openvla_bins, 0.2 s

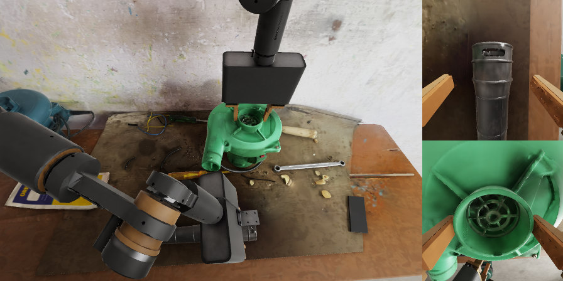R 93 -58 475, 0 57 82, 100 3 -2, 62. L 60 191 445, 39 49 78, 7 83 -56, 69. Base. Head 0 55. Camera 541, 0 -57 -82

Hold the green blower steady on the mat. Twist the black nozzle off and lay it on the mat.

130 128 128 127 118 116 74 128 128 128 128 128 128 248 128 128 128 128 128
